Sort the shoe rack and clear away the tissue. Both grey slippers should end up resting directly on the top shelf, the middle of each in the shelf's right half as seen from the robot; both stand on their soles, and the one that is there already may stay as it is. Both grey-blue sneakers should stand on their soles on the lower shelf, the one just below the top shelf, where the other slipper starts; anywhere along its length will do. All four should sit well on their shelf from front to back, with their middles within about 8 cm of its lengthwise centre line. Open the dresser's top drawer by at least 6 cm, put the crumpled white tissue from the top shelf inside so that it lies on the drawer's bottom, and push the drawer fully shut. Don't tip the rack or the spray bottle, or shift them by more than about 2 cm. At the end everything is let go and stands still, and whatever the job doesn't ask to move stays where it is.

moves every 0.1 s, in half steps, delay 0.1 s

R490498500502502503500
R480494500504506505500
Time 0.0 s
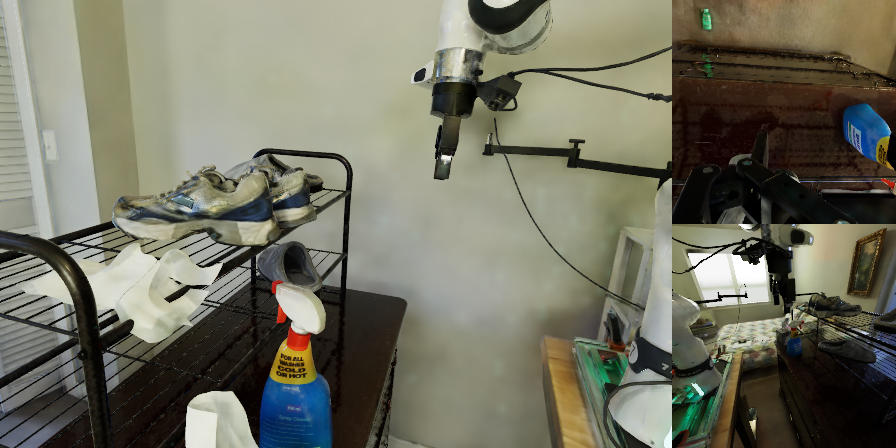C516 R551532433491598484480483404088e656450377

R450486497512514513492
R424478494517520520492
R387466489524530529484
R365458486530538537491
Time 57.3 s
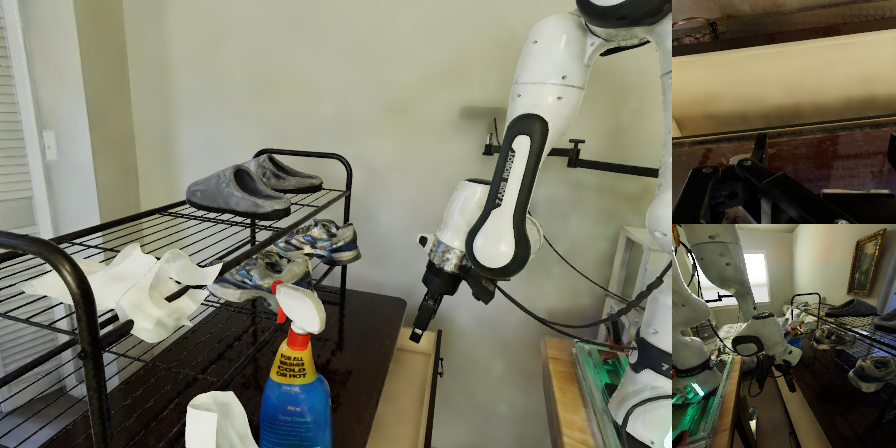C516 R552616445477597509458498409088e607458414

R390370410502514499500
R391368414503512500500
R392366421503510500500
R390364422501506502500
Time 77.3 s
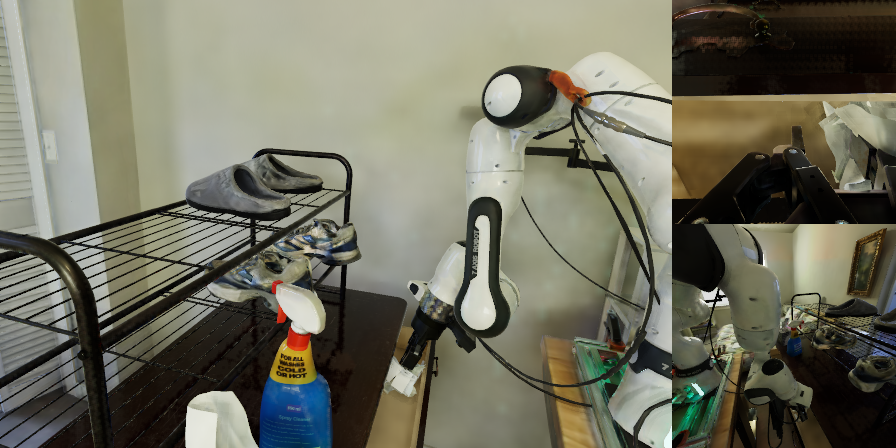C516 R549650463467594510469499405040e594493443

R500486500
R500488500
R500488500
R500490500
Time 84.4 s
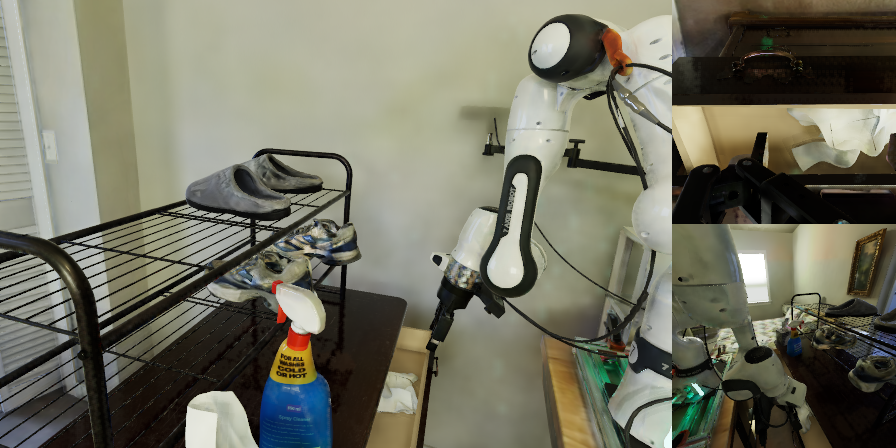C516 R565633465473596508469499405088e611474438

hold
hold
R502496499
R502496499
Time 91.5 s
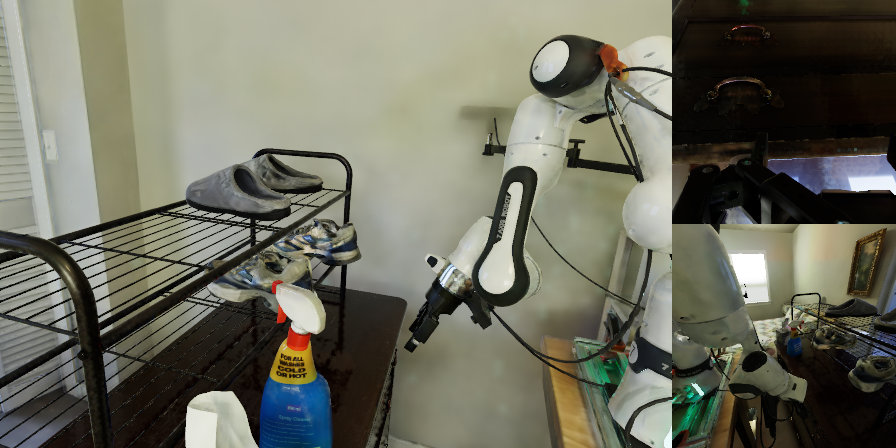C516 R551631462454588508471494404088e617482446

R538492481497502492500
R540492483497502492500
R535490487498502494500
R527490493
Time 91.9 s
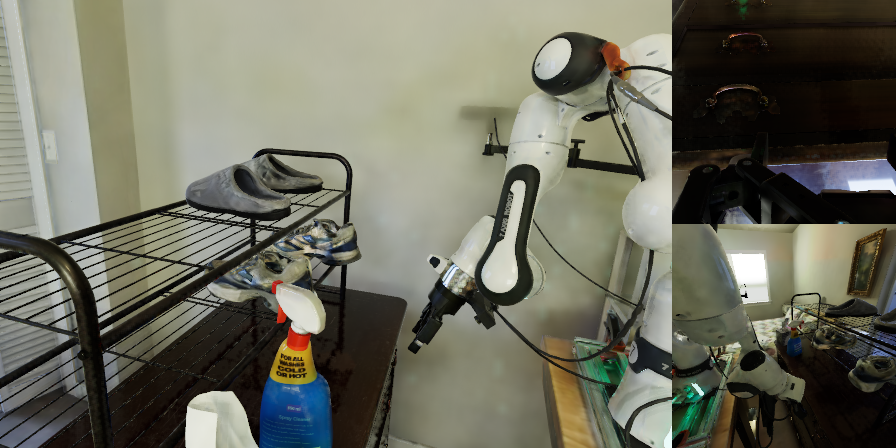C516 R553631460455589507471493405088e617480446

R518494497
R507498500
hold
R496504501
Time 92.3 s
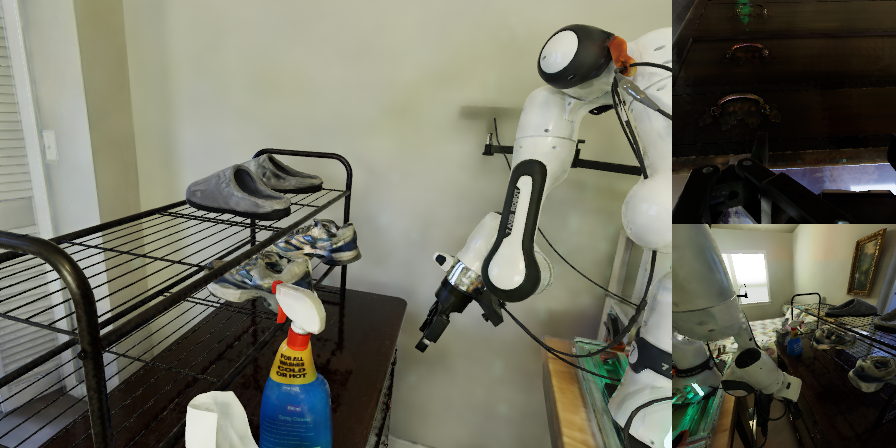C516 R556630459457590507470493405088e619478444

R494504502
R494504502
R494504502
R494504502
R494504502
R494504502
R494504502
R496504501
R494504499
R497504500
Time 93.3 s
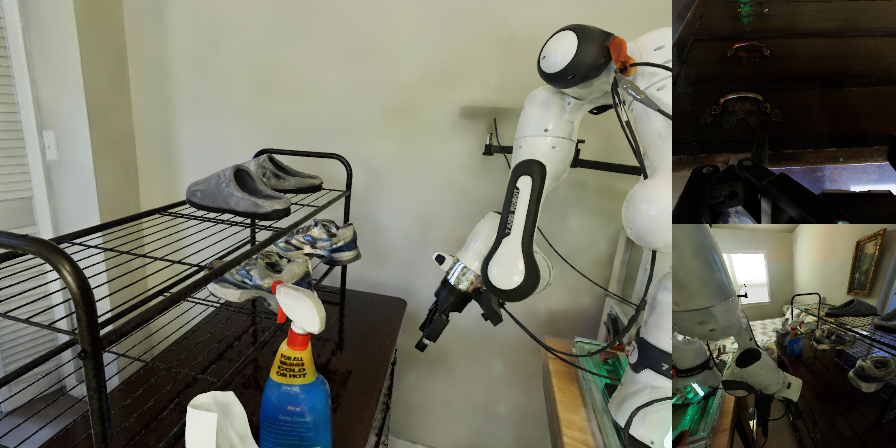C516 R556630460457590507470494405088e618478444

hold
hold
hold
hold
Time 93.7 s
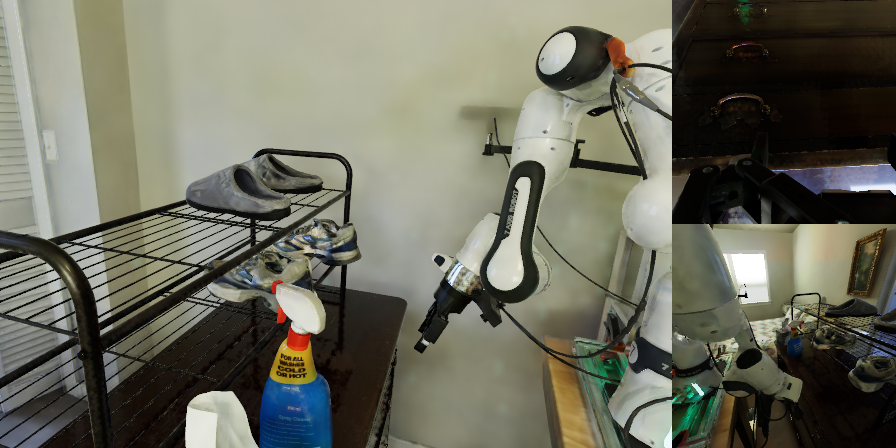C516 R556630460457590507470493405088e618478444

hold
hold
hold
hold
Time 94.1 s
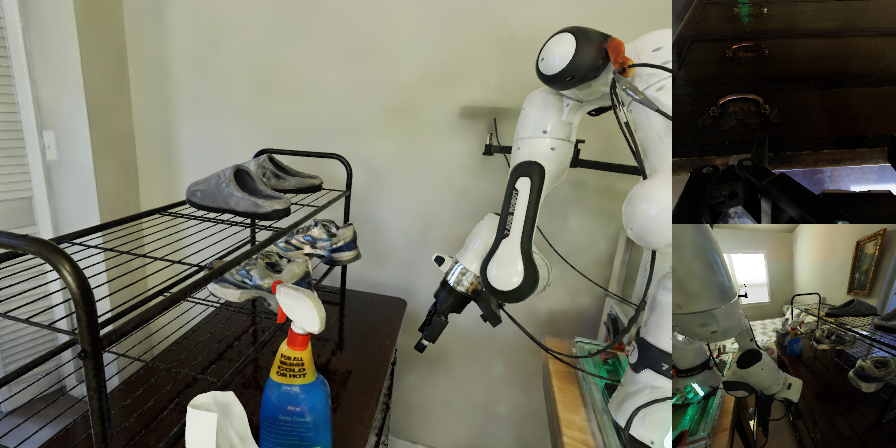C516 R556630460457590507470493405088e618478444

hold
hold
hold
hold
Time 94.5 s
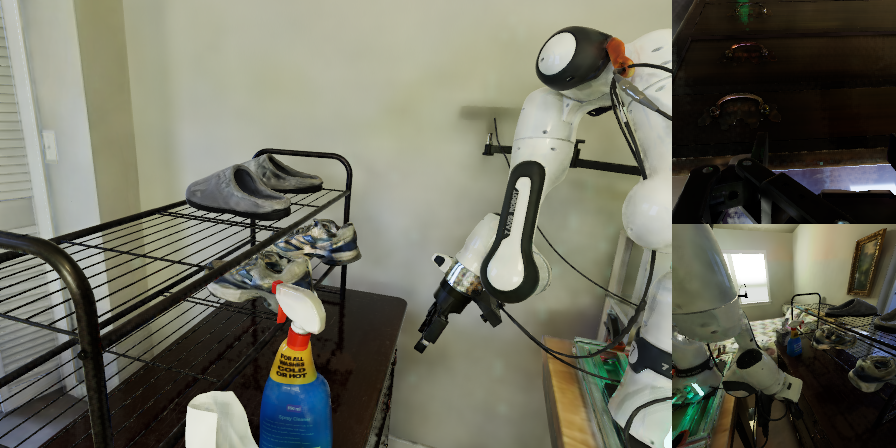C516 R556630459457590507470493405088e618478444

hold
hold
hold
hold
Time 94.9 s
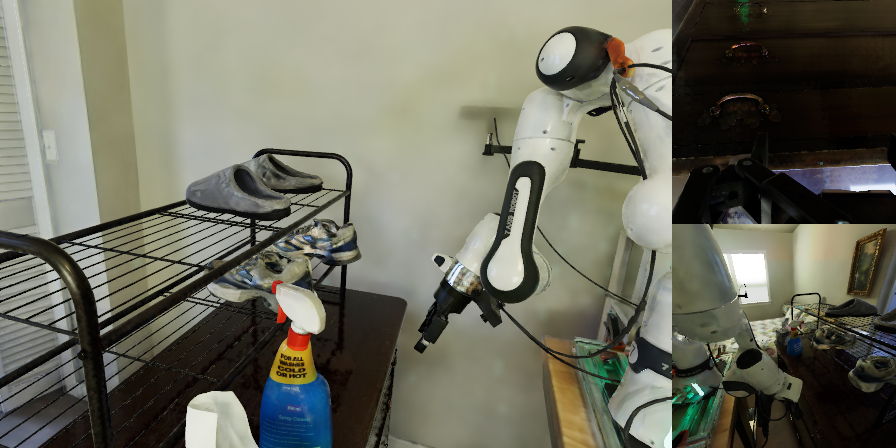C516 R556630459457590507470493405088e618478444

done
